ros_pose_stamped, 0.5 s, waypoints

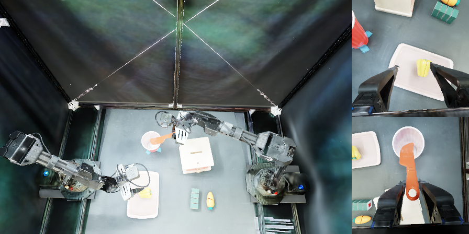R 185 8 199, 0 45 -89, 99 -10 -5, 23. L -23 158 123, 17 -64 -75, -92 -37 10, 59. Camera -211 11 1239, 43 -1 -90, 2 -100 2
right_pose: {position: {x: 0.1853, y: 0.0077, z: 0.1990}, orientation: {x: -0.725, y: -0.649, z: -0.153, w: 0.171}}
right_gripper: {position: 0.0233}
left_pose: {position: {x: -0.0233, y: 0.1581, z: 0.1232}, orientation: {x: 0.785, y: -0.510, z: 0.264, w: 0.235}}
left_gripper: {position: 0.0591}

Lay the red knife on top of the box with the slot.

right_pose: {position: {x: 0.1891, y: -0.0822, z: 0.2119}, orientation: {x: -0.620, y: -0.684, z: -0.216, w: 0.316}}
right_gripper: {position: 0.0117}
left_gripper: {position: 0.0598}
